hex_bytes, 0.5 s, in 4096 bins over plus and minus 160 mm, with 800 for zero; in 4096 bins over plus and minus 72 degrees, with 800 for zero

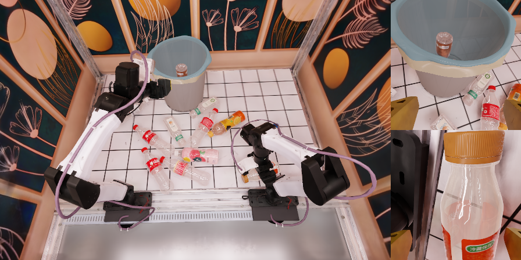R 256 890 291, 17 95 -26, -28 30 91, 80. L -155 612 551, 37 51 78, 93 -20 -32, 73. Camera 952, -2 87 49, 100 3 0

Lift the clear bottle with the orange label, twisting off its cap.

7F67E190B8098017FD2C069A86B68B7668937503D6
